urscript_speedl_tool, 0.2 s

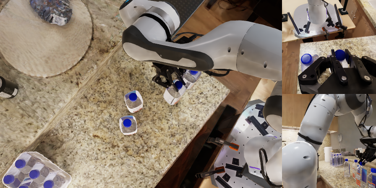R 130 954 225, 51 66 -55, -73 -1 -68, 30. Camera 1150, 0 98 20, 100 0 0

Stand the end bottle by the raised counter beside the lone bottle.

speedl(in_tool([-0.017, -0.018, 0.027, 0.00, 0.01, -0.01]), a=5)
rq_move(254)
